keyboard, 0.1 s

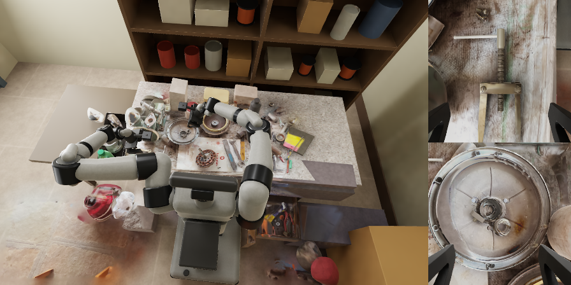R -112 1038 699, -51 86 7, 11 -1 99, 69. L -347 1056 549, 37 93 -1, -7 2 -100, 82. Camera 1178, 1 88 48, 100 -2 0

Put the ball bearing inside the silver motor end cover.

esc
